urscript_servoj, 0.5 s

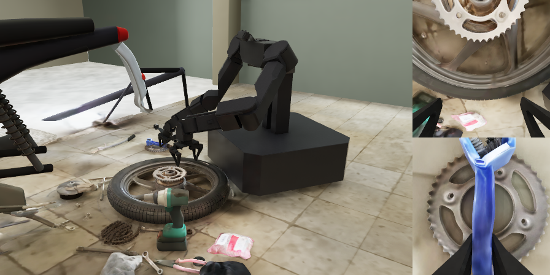R joints -24 22 -18 -26 -24 -14 28, 392 -549 28, 29 -34 -89, -77 -64 -1, 22. L joints 53 -33 -76 73 53 -29 -73, 453 188 226, 0 2 -100, -94 -34 -1, 99. Camera 917 1678 908, -33 -88 -34, -94 35 0
servoj([-0.4112, 0.3754, -0.3103, -0.4602, -0.4128, -0.2360, 0.4973]) # right
rq_move(199) # right
servoj([0.9252, -0.5838, -1.3278, 1.2808, 0.9329, -0.4974, -1.2777]) # left
rq_move(3) # left

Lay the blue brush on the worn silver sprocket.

servoj([-0.4140, 0.3925, -0.3074, -0.4476, -0.4124, -0.2287, 0.4840]) # right
rq_move(255) # right
servoj([0.9219, -0.5828, -1.3287, 1.2824, 0.9308, -0.4949, -1.2760]) # left
rq_move(1) # left
